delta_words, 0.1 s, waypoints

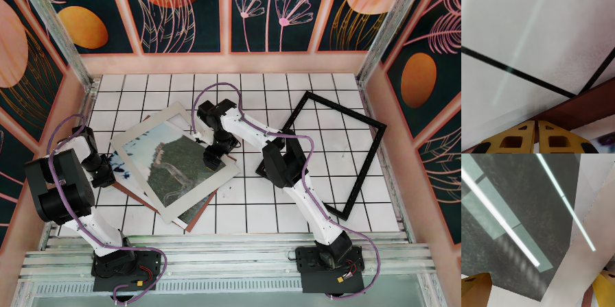R -34 930 510, -8 99 -13, 53 15 84, 73. L -414 933 427, 0 100 2, -45 -2 89, 0. Camera 948, 0 87 50, 100 0 0

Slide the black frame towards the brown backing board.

R left 9 near 31 tipnear 4 cw 4 tipleft 2 close 1 L right 2 down 2 away 2 tipaway 1
